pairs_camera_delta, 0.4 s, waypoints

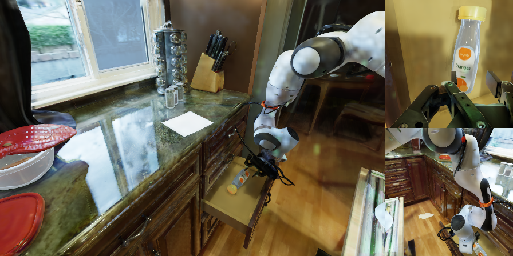R 319 247 1006, -33 65 68, -75 -62 23, 49. Camera 338, 0 -87 -48

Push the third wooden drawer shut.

position x=+91 y=-7 z=-57 rotation rx=-0.4 ry=-2.0 rz=+1.9 grip=-35
